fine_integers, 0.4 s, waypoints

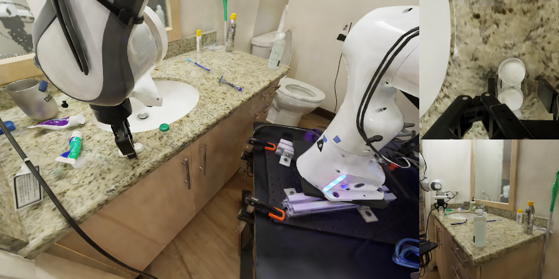R 550 74 17, 0 0 -100, -58 81 0, 54. Camera 301 341 369, 9 -69 -71, -99 -17 4
55015,7409,1742,9644,-29893,19,5410

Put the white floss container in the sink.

55365,7420,1332,9623,-29879,42,5437
